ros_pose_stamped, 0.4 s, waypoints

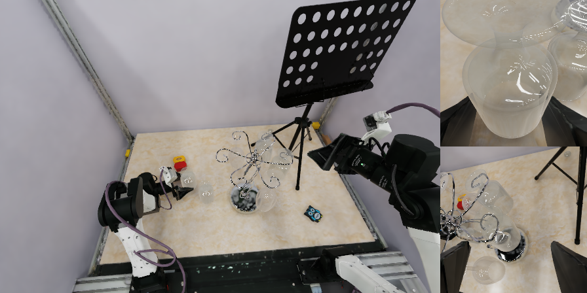R 251 -245 402, 91 27 -32, 12 -90 -41, 86. L 381 205 61, 37 -93 -7, -93 -36 -2, 67. Camera -60 75 845, 64 -3 -77, -7 -100 -2
right_pose: {position: {x: 0.2509, y: -0.2450, z: 0.4016}, orientation: {x: -0.810, y: 0.064, z: -0.543, w: 0.210}}
right_gripper: {position: 0.0857}
left_pose: {position: {x: 0.3810, y: 0.2052, z: 0.0606}, orientation: {x: 0.601, y: -0.418, z: 0.566, w: 0.378}}
left_gripper: {position: 0.0669}

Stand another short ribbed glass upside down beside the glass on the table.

right_pose: {position: {x: 0.2509, y: -0.2450, z: 0.4018}, orientation: {x: -0.810, y: 0.064, z: -0.543, w: 0.210}}
left_pose: {position: {x: 0.3772, y: 0.1975, z: 0.0437}, orientation: {x: 0.602, y: -0.420, z: 0.542, w: 0.409}}
left_gripper: {position: 0.0520}
